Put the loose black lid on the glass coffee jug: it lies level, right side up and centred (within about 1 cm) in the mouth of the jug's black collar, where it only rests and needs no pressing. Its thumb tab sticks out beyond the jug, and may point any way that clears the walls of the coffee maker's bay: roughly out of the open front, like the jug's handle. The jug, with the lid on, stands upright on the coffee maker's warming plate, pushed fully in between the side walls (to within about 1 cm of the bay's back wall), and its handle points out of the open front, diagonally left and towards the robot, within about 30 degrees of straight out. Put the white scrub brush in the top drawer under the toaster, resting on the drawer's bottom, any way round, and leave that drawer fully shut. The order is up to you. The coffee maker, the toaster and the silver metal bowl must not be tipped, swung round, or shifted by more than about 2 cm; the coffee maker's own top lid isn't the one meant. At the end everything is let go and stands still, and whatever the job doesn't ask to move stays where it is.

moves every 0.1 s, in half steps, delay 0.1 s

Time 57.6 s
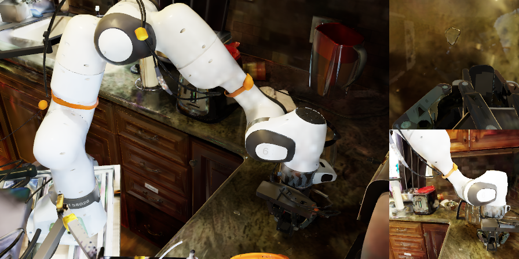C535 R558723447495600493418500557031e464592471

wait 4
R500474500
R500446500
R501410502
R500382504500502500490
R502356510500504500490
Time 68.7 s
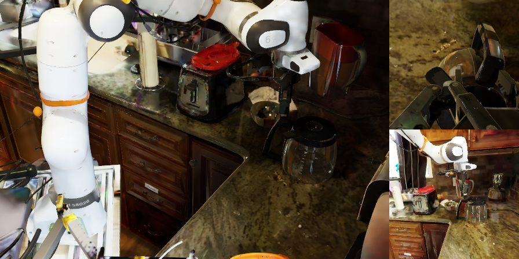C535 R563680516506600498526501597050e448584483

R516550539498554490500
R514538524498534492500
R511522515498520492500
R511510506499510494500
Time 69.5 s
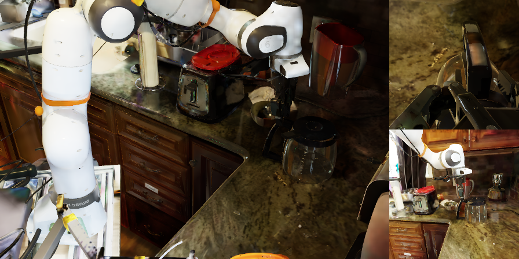C535 R565686522508600495551500586050e452585485

R504506503
R500506500
R499506498
R498504496
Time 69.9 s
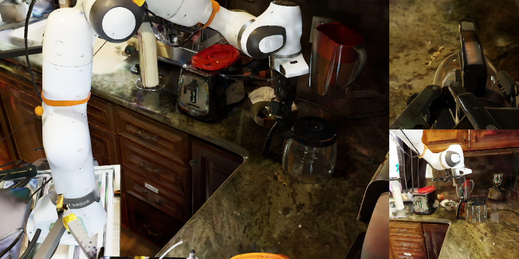C535 R566687523510599495552500586050e452586485

R496502497
R496500497
hold
hold
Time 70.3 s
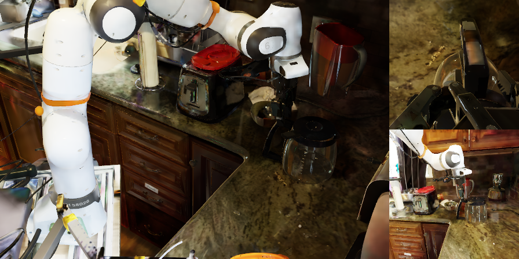C535 R566687522510599494552500585050e452586485

hold
hold
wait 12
R503520496500496500500
R506540493500494500500
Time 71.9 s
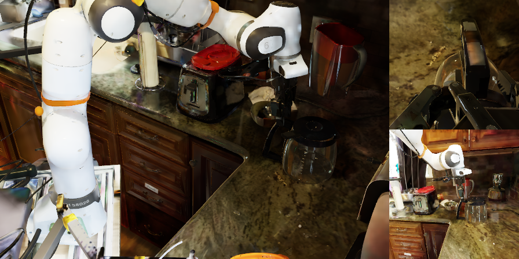C535 R565687522510599494552500586050e452586485

R507558492500494500500
R511566490
R513558494
R515552495
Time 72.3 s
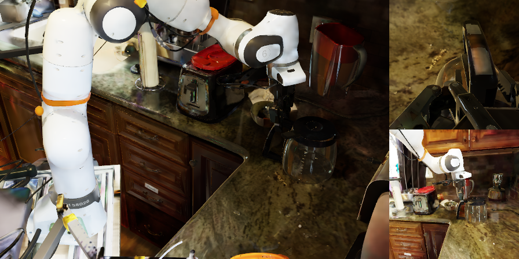C535 R565694521510599495551500586050e453586486

R516544497
R516540497
R516536497
R515530495
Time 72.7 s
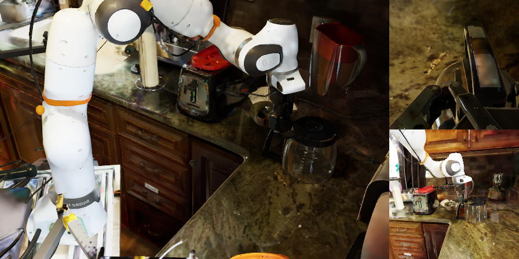C535 R565699521510599495551500586050e455587486

R517526494
R521524492
R519520493
R523518492
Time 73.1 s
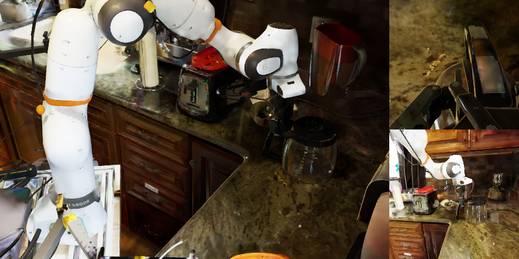C535 R565701521510599495551500586050e456588486

R524516491
R525514493
R523512493
R522510496
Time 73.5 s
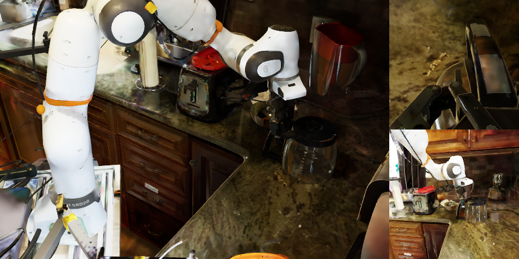C535 R566702520510599495551500586050e457588486

R522508499
R522508499
R522508499
R520508500501496502460
